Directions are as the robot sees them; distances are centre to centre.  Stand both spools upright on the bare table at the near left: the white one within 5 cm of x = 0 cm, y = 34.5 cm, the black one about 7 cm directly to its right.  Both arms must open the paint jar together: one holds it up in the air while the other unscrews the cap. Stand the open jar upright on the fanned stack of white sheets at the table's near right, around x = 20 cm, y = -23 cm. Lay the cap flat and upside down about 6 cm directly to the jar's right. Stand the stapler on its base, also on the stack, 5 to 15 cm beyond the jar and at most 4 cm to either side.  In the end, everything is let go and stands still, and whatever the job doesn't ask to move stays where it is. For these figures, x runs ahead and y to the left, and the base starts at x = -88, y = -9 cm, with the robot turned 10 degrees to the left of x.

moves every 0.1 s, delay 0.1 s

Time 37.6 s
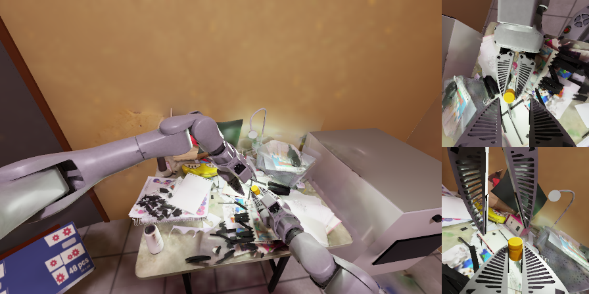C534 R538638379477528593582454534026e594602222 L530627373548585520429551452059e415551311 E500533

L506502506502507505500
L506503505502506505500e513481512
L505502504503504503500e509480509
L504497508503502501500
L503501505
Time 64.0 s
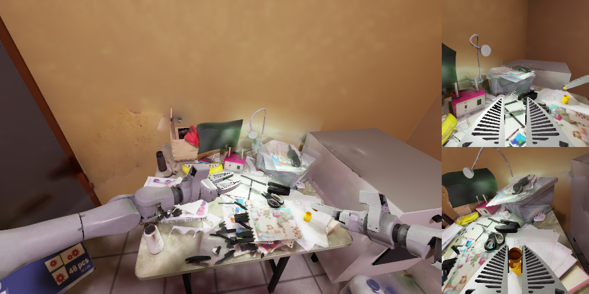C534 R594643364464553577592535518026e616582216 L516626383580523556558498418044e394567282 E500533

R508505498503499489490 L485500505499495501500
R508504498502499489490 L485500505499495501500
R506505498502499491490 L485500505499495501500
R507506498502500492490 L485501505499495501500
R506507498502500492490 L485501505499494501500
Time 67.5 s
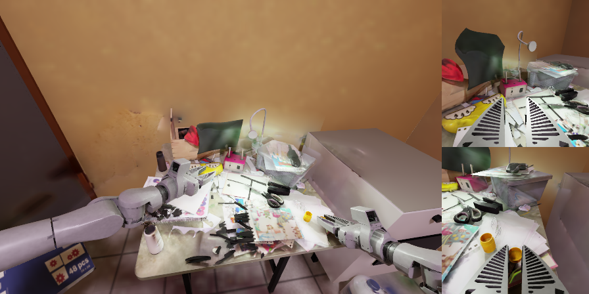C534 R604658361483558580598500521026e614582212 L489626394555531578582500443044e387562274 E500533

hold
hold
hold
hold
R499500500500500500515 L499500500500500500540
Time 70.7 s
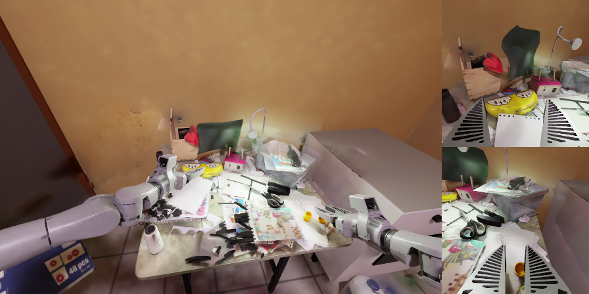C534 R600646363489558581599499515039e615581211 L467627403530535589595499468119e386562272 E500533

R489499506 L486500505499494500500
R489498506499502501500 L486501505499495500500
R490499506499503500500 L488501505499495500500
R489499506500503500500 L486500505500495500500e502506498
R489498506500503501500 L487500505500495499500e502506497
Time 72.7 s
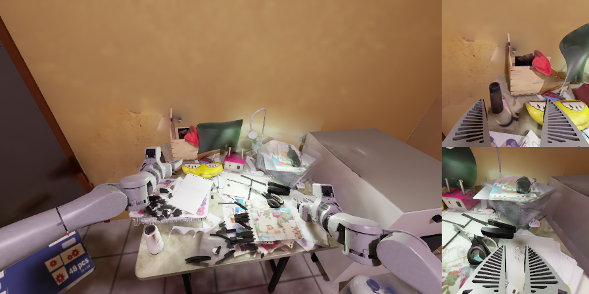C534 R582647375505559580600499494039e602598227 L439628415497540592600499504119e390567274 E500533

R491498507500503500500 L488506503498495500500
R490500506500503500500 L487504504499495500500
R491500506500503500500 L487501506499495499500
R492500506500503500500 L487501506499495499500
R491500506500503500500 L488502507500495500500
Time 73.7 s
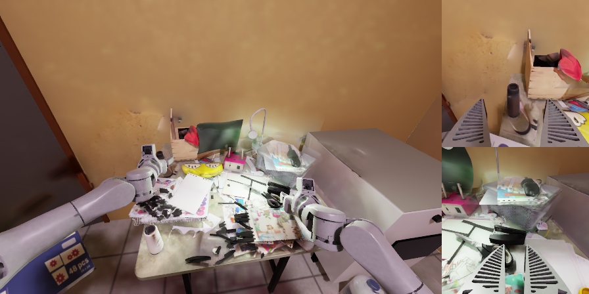C534 R573647381513560579599500484039e587606236 L426630421482542589598500519119e394572278 E500533

R495501502 L501511504499499499500
R494500503499502500500e479506503 L500509504
R496500503e476507503 L499505505
R495501502500502501500 L499504505
R496501501 L500503505
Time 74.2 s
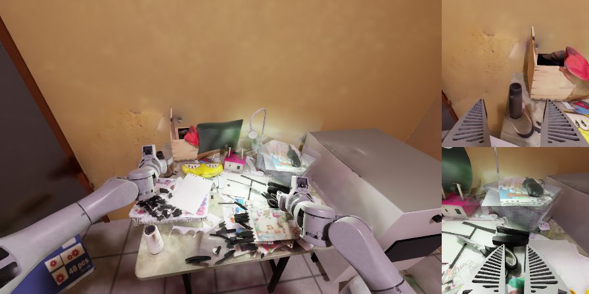C534 R571647382516560579598499481039e579608238 L425634423481543588598500521119e397575279 E500533

R496501501 L500502505
R498500502500501500500e482503502 L500502505
R498500502e478504502 L500502504
R494502500499501501500 L501501504e505507500
R496502500 L501501503e505507499
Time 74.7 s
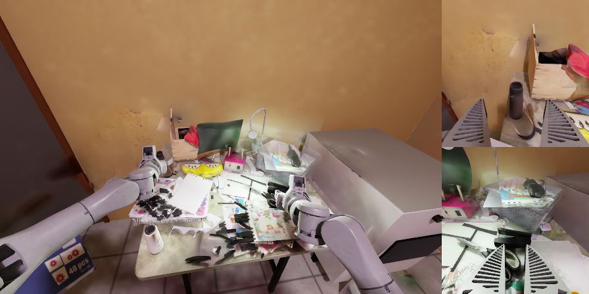C534 R569647383517560579598500479039e573610238 L424635426481542589598500521119e398576280 E500533

L502506500
R499501500499501500500e486501501 L501505501
R499501500e483502500 L501503502
R496501500 L501502502
R498500500 L501501502
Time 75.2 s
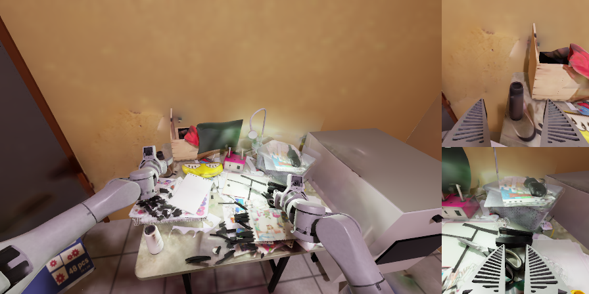C534 R568647384518560578598500478039e568610239 L424637426481542589598500521119e399577280 E500533

R499500501 L501501503
R499501501500501500500e487500500 L501500503500499500500
Re485500499 L501500503
R497502499 L501501502
R499503498 L500502501
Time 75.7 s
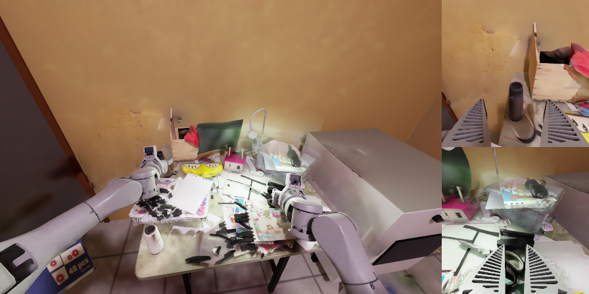C534 R567647385518560578597500477039e564610240 L424638427480543588598500522119e400578281 E500533

R499502499 L500501502
R499502499499501500500 L500501503
Re490500500 L501500502
Re492500499 L502499501e502504497
L502499501e502504497
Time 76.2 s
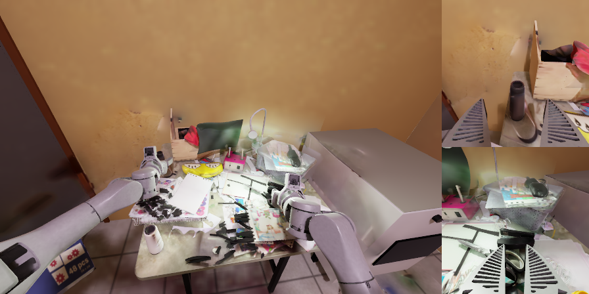C534 R567647385519560578597500476039e561610240 L423638428480543588597500522119e400578281 E500533

L504503499
L502502499
hold
hold
hold
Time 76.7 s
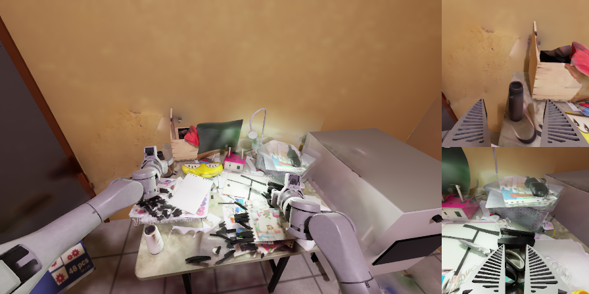C534 R567648385519561577597500476039e561610240 L424638428480543588598500522119e401579281 E500533

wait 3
R501504505500500500540 L500501505
R502507510500500500540 L499503509
R503507513501501499540 L498504511
R503506513501501499540 L498503511
R502506511501500500532 L499501510
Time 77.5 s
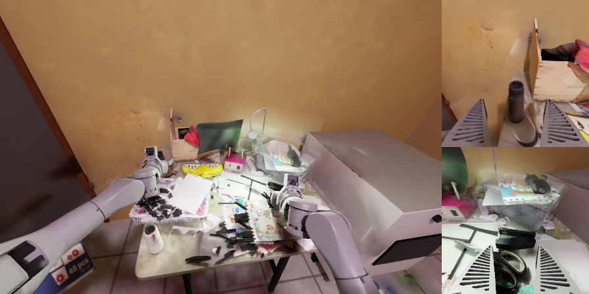C534 R567651387519561577597500476097e561610242 L423641431480543588598500522119e403579283 E500533

R502504511501500500514 L499500509
R502504510e497499507 L499500508
R501504509 L499500508
R501503508 L499500508
R502502508 L499500507
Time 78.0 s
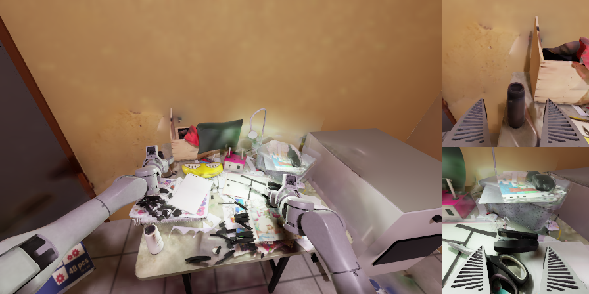C534 R568654391519561577597500476118e561610245 L423642434480543588598500522119e405579285 E500533

R502502508 L500500506
R501501506 L500499504
R501500506 L500499504
R501500506 L499499504
R501501506 L500499505
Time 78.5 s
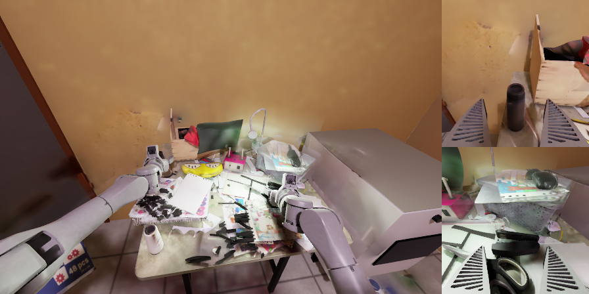C534 R569656394519561577597500476118e561610246 L422643436480543588598500522119e406579287 E500533

R501501505 L500499504
R500500505 L500499504
R500500505 L500499504
R500500505 L500498503
R501500504 L500498503
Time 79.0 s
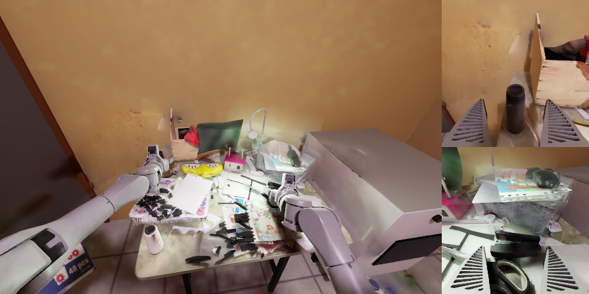C534 R569657395519561577597500476118e561610248 L422644438480543588598500522119e407579288 E500533

R501500504 L500499503
R500500504 L500499503
R500499504 L500499503
R500499504 L500498503
R500500504 L500498503
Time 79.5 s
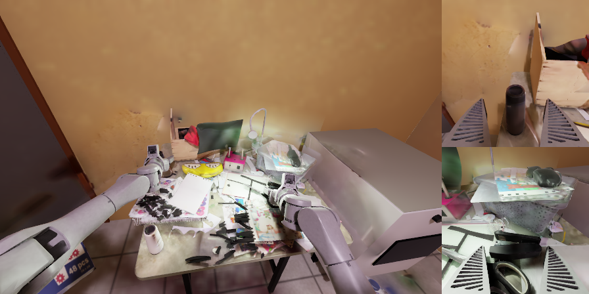C534 R570658396519561577597500476118e561610248 L422644439480543588598500522119e408579289 E500533

R501500504 L500499503
R501500504 L500499503
R501499504 L500498503
R500499504 L500498503
R500499504 L500499502
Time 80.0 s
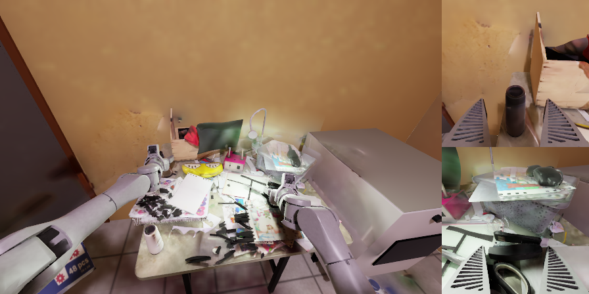C534 R570659397519561577597500476118e561609249 L422644440480543588598500522119e408579290 E500533

R500499503 L500498502
R500498502 L500498501
R500498502 L501498501
R500498502 L501498501
hold
hold
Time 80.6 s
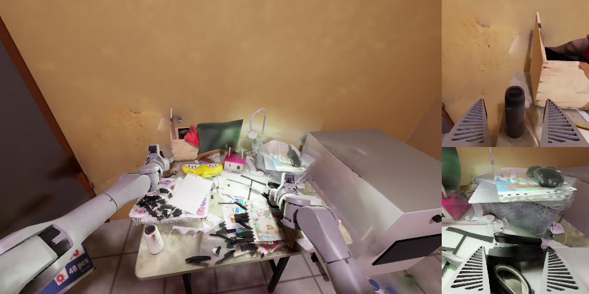C534 R570658398519560577597500476118e561609250 L422644440480543588598500522119e409579290 E500533

hold
hold
R500500500500501500493 L500500500500500500460
R500500500500501500493 L499500500500500500460
R499500500500500500486 L499500500500500500460
R500500500500500500486 L500500500500500500460
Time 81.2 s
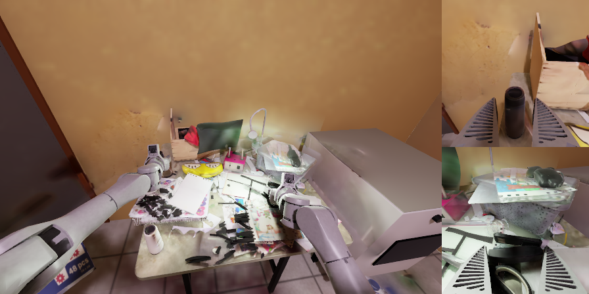C534 R570658398520560577597500475109e561609250 L422644440480543588598500522071e409579290 E500533

R500500500500500500486 L500500500500500500460
R500500500500500500493 L500500500500500500460
R500500500500500500493 L500500500500500500462
R500500500500500500493 L500500500500500500462
L500500500500500500463
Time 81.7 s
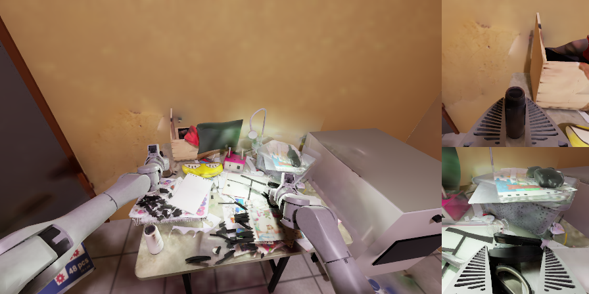C534 R570658398520560577597500475107e561609250 L422644440480543588598500522039e408578290 E500533

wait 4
R500495498 L500494499
R500490497 L500488499
R500486497 L498486499
R500487496 L498486498
R499488496 L498486498
R500488496 L498486498
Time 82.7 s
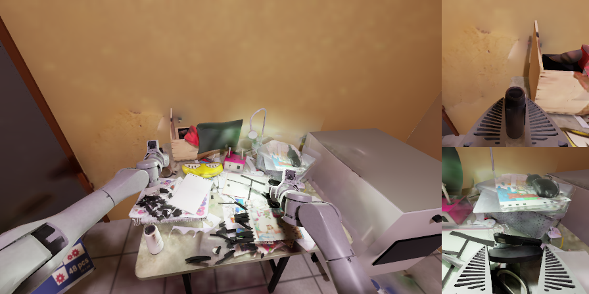C534 R570653397520560578597499475107e561609250 L423638440481542589598500522039e407577290 E500533

R500490496 L498488498
R500494498 L498493499
R499498498 L498498499
R500500499
L498500499
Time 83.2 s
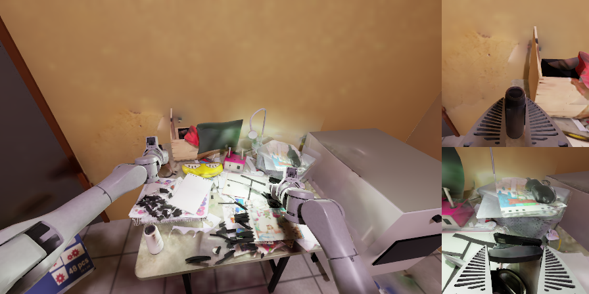C534 R570650396520560578597499475107e561609250 L422634440481542589598500522039e405576289 E500533

L498500499
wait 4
R500496498500499499490 L501495497
R500493497 L502489495
R502492497500498498490 L503489494
R503492496500496496490 L504491492
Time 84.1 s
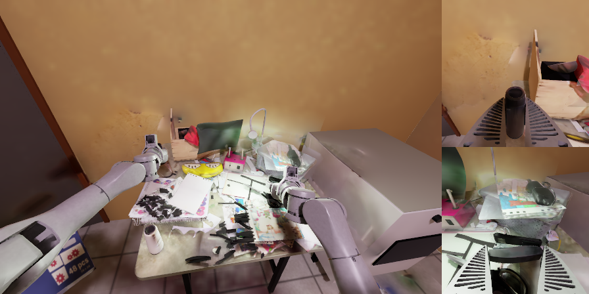C534 R569648396519560578597499477107e562609250 L422631439480542588598499522039e404575288 E500533

R503492496500494495490 L505492490
R502494497501491493490 L506495488
R502496497501489492490 L506498486
R504497496500490491490 L507500486
R506497497501490491490 L507501486500501500490
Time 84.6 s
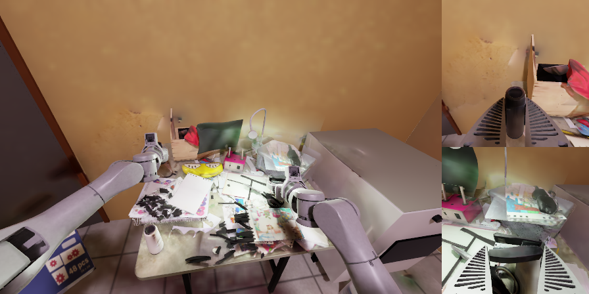C534 R570645394514558580599490490107e571609248 L425627434480542588598499522039e401576285 E500533

R504497498501490491490 L507502486
R506497498501490491490 L506503486
R504496498501490492490 L507502486e500509488
R506496498501490491490 L507501486e501510487
R504496499501490491490 L510506485
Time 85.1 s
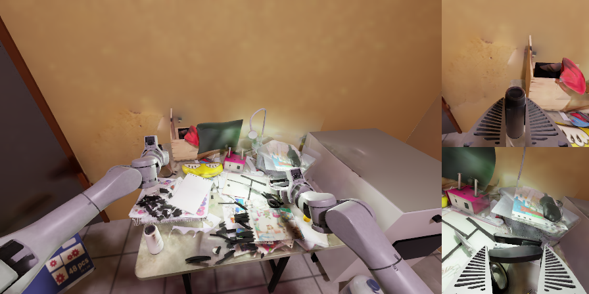C534 R571644393508556582597476508107e586606246 L428626427481542589598499522039e399577280 E500533

R505496499501490491490 L509505486
R504496499502490491490 L507502486500501501490
R504496498502490491490 L506501486
R504497498501490492490 L505501486e502509487
R504497498501490492490 L506501487e503512487
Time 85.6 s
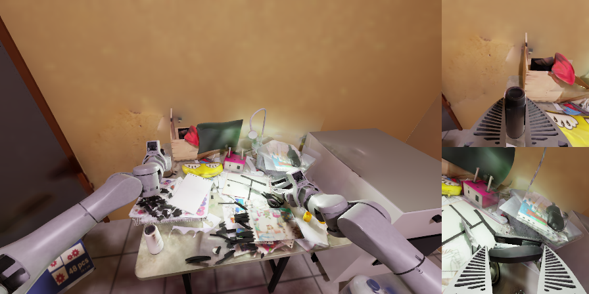C534 R573642392501555584590462524107e599600244 L431626421481542589598500521039e399580276 E500533

R504497498501490491490 L510506485
R504497498501490491490 L509504486
R504496499501490492490 L507502486
R503496499501490492490 L507502486500501500490
R503497498501489491490 L506501487e505512485
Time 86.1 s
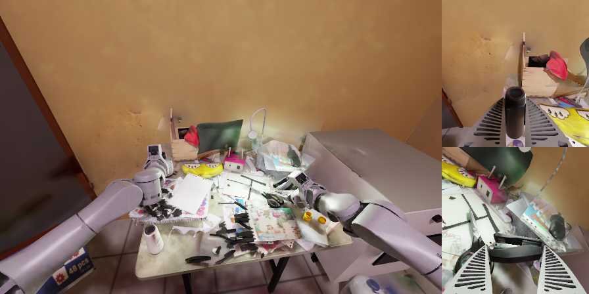C534 R574641391494555583578451538107e611592243 L435627414482542589598500520039e399583271 E500533

R504497498501489491490 L506501487e508515484
R505497498502490491490 L513507484
R505498498501490492490 L510504485
R504499497500490492490 L507502486
R506498498501490491490 L507502487e508512485
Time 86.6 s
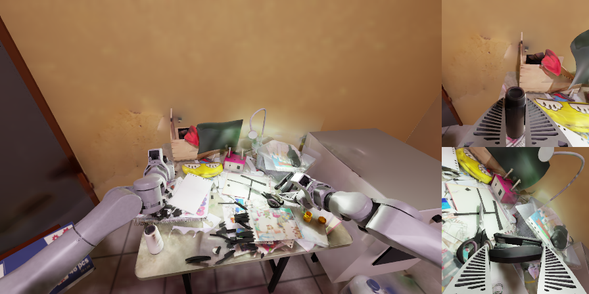C534 R574640389486556582563441551107e620582243 L438627407482542589598499520039e400587265 E500533

R505497499501490491490 L507501487e510515484
R505497499501490491490 L512505484
R505496499502490492490 L510504485
R505496499501490492490 L507502486
R505499498500490491490e504494497 L507501486500501500490e512514482
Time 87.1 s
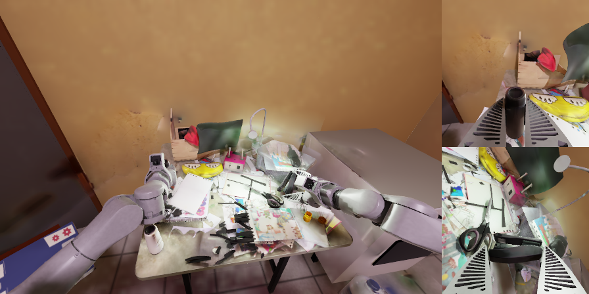C534 R576639388479557579544433560107e626573243 L441627401482542589598500520038e403591259 E500533

R505497499501490491490e501498497 L507501487e515516480
R503500497501490493490 L512507484
R503502495500490493490 L511504485
R505499498501490491490 L507502486
R505499498501490491490e499501499 L507502486e516513482
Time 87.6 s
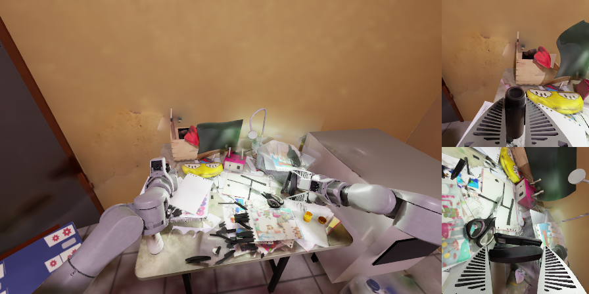C534 R577638387474560576523428565107e628569243 L444627394483542589598500519038e407596252 E500533

R505497500501490491490e497506499 L508501486e520515480
R502503496499491492490 L512506485
R502502496500491492490 L510503486
R505497500501490491490e498503502 L508502486
R506499500500490491490e496508502 L507501486500501500490e516509481
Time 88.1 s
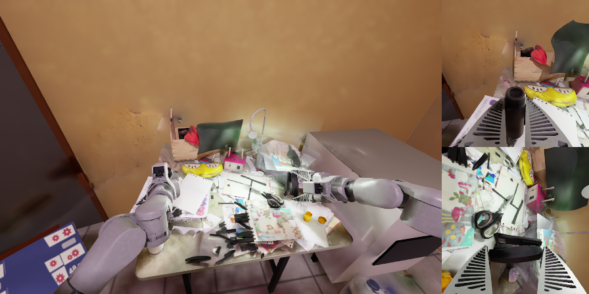C534 R578637386471564571500426567107e628569244 L448628387483542589598500519038e411600245 E500533

R503501499500491492490 L507501486e520511479
R503500499501491491490 L511505484
R505498500501491491490e497505505 L510503486
R506498501500492490490e495509505 L508502486
R503500501500492491490 L507501486e515505482
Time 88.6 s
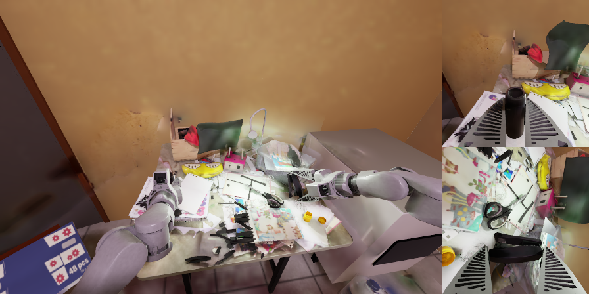C534 R580637385470569566477428565107e627570246 L451628381484542589598500518038e416602237 E500533

R503499501501491491490 L507500487e518506481
R506498502501492490490 L509504485
R507499502501492490490e494508508 L509503485
R506498503501492490490e493511508 L508501486
R503501501500492491490 L506499487500501500490e512502483
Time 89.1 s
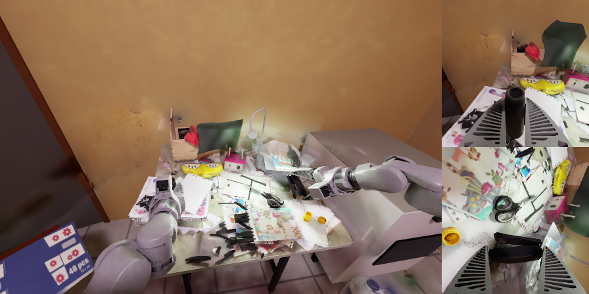C534 R582637385473574562456434560107e626572250 L454628374484542589598500517038e420603230 E500533

R504500501500492490490 L506500487e514502481
R506499503501493490490 L508504485
R506499504501493489490e495505509 L508502485
R507500503501493489490e494506510 L506500486
R504499503501492490490 L505500486e508498484
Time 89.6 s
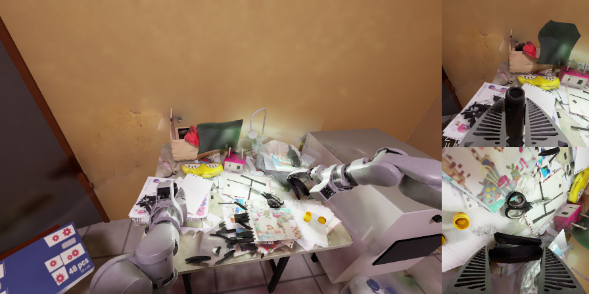C534 R584638385479579558437444554107e624574255 L457628367485543589599500516038e423603222 E500533

R506501503501493489490 L505500486e510498482
R506501503501493489490 L507501485
R505500503501493490490 L506500485
R505500504501493489490 L504500485
R506500504501494489490e494504511 L503500485
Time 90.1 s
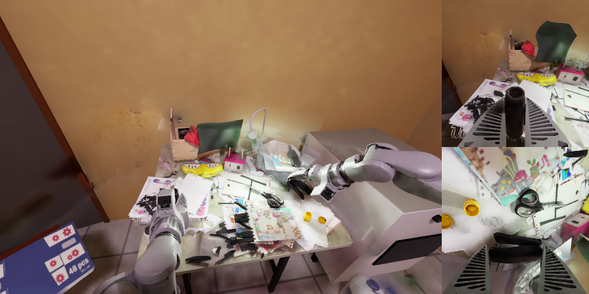C534 R586639386486582556422456544107e623574259 L459629360485543589599500516038e425601215 E500533

R505499504501494489490 L503500485e505494482
R504501503501493489490 L502500485e506494481
R504501504501493489490 L504501485
R505501504501494489490 L504500485
R505500504501494489490 L503500485
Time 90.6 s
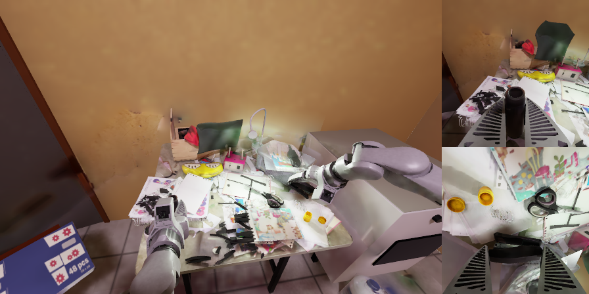C534 R589641387496583556410473535107e621575263 L460629353485543589599500517038e426598208 E500533

R505501504501493489490 L502500485
R505500504501493489490 L501500485
R505501503501494488490 L501500485e502490482
R505501504501494488490 L501500484e503489481
R504501504501494489490 L503500484
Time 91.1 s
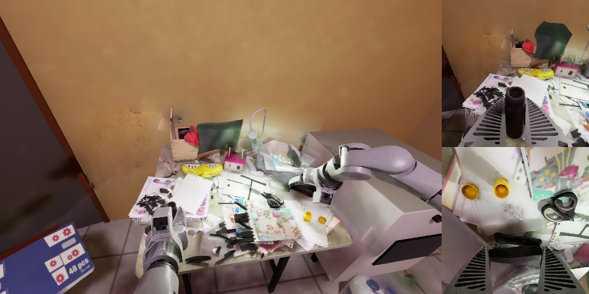C534 R591643388507583556403491524107e619576267 L460629346485542589599500517038e424594201 E500533

R505502504501494489490 L503500485
R505504504501494490490 L502501485
R505505504501494490490e499498505 L501501485
R504506503500495491490 L501503485
R505503505501496493490 L501506486e501489486
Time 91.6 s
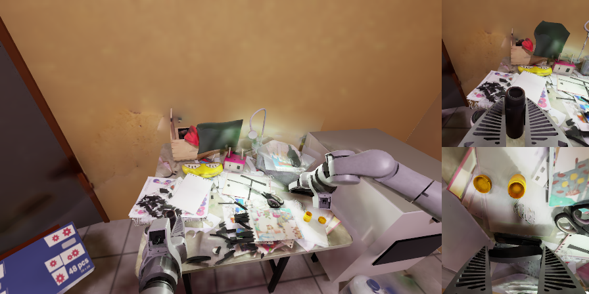C534 R593646389515581557401509514107e617577269 L461629338485543589599500517038e423589195 E500533

R505504504501497495490 L501510489e503492488
R504507501500498496490 L502512492
R503505501 L502508496
R502504502 L502508498
R503505502 L502508500
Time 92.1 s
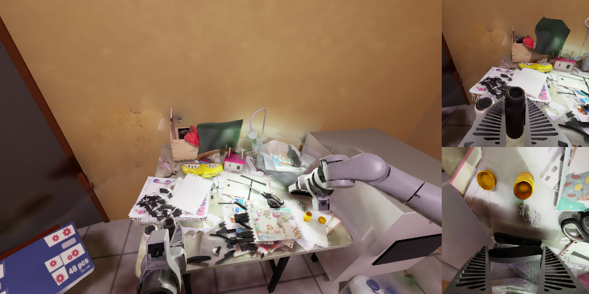C534 R594648390518579558402515510107e616577270 L461634334485543589599500517038e423586191 E500533

R503505501 L502508500
R503505501 L501507501
R503505501 L501506501
R503505500 L501506501
R503505500 L501505500
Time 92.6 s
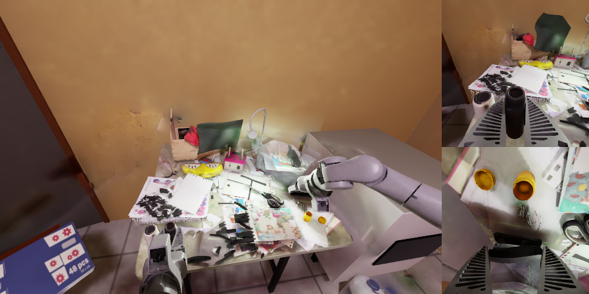C534 R594650391518579558402515510107e616578270 L461638334485543589599500517038e423587192 E500533

R503505500 L501504500
R503505500 L502504501
R503504500 L502504501
R502504500 L502504501
R502503500 L502503500
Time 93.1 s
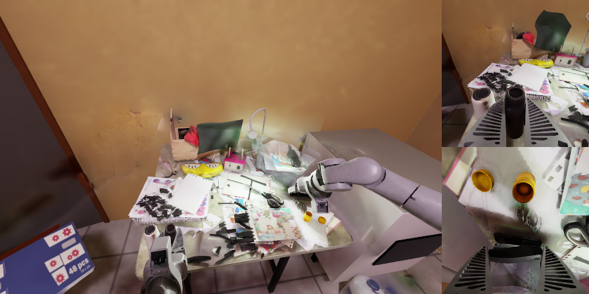C534 R594652391518579558402515510107e615579270 L461640334484543589599501517038e423587192 E500533

R503503500 L501503500
R503503500 L501503500
R503503500 L502502500
R503503500 L502502501
R503503500 L502502501
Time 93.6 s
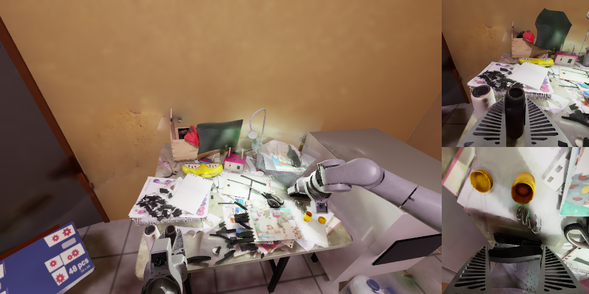C534 R594652391518579558402515510107e615579270 L461642334484543589599501517038e423587192 E500533

R503503500 L502502501
R503503500 L502502500
R503503500 L502502500
R503504500 L502502500
R503503500 L502502501
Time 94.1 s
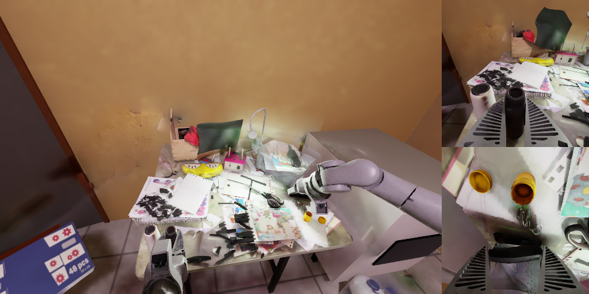C534 R594653391518579558402515510107e615579270 L461643334484543589599501517038e423587193 E500533

R503503499 L502502501
R502503500 L502502501
R502502500
R503501500
R503501500
